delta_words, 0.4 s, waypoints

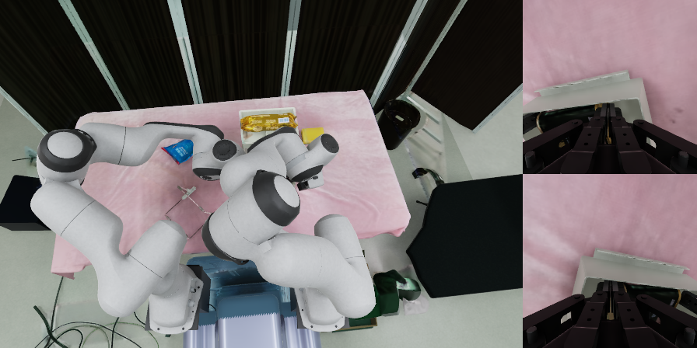R 119 1086 539, -30 95 7, -90 -26 -36, 1. L -6 1083 531, 29 95 13, -94 26 21, 1. Camera 1145, 1 88 47, 100 -1 0

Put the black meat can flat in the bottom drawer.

R right 3 up 9 away 2 tipaway 0 close 1 L left 6 up 9 near 2 tipnear 1 close 1
